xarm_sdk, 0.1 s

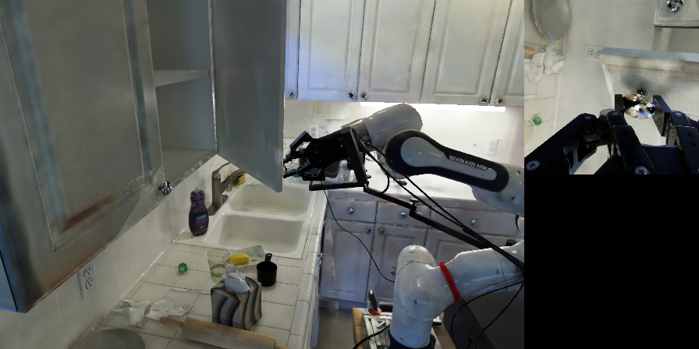R 380 13 522, 91 13 -39, 38 6 92, 33. Camera 358 871 811, 9 -94 -34, -100 -9 0
arm.set_servo_cartesian([380.3, 13.5, 521.8, 112.8, 0.2, 98.3])
arm.set_gripper_position(317)

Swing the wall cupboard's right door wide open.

arm.set_servo_cartesian([340.5, -31.4, 520.4, 115.8, 0.0, 98.4])
arm.set_gripper_position(3)
